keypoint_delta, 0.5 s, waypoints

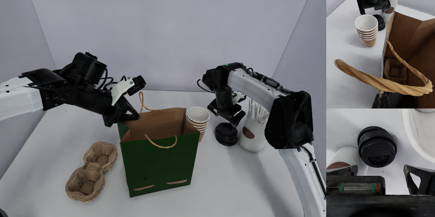R 275 578 604, 32 94 14, -60 8 79, 87. L -69 413 437, 73 63 26, 37 -5 -93, 2. Camera 676, 2 66 75, 100 -3 0

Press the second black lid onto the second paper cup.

R504536503508490477505508483 L500500500498501505501500496
